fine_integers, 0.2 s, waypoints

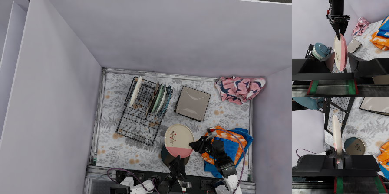R 295 -60 293, 41 64 -65, 11 -74 -66, 13. L 198 -7 272, 81 -55 21, -24 -64 -73, 49. Camera 364 219 1533, 15 2 -99, 10 -100 0
29479,-6016,29276,-23426,641,-5570,1313,19756,-668,27220,-13992,12253,-22937,4877

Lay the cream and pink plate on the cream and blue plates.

29206,-5738,29524,-23208,915,-5139,0,19768,-796,26682,-13916,12601,-22589,5058
